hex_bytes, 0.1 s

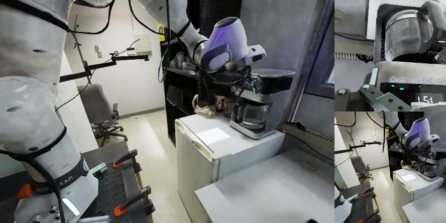R 364 203 619, 50 80 32, -53 -2 85, 83. Camera 501, -3 42 91, 100 7 0

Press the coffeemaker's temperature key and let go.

7DE7FC82A8067E87FE000
